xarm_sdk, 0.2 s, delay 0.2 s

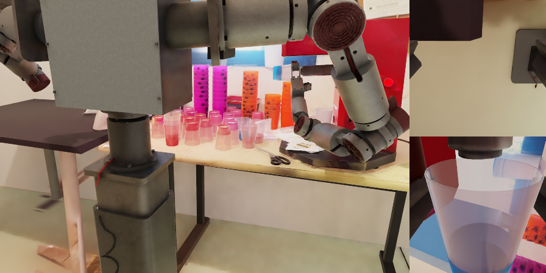R 620 -324 319, 91 17 37, 38 -2 -93, 71. L 308 471 184, -3 1 -100, 0 -100 -1, 82. Camera -682 -428 456, 89 33 -30, 34 -94 -1
right.set_servo_cartesian([620.4, -323.9, 319.1, -68.2, -5.0, -81.2])
right.set_gripper_position(729)
left.set_servo_cartesian([307.6, 470.7, 184.0, -179.4, 1.9, 0.3])
left.set_gripper_position(844)

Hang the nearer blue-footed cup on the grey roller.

right.set_servo_cartesian([624.7, -325.9, 319.9, -68.3, -3.9, -80.8])
right.set_gripper_position(666)
left.set_servo_cartesian([307.5, 470.5, 183.8, -179.4, 1.9, 0.3])
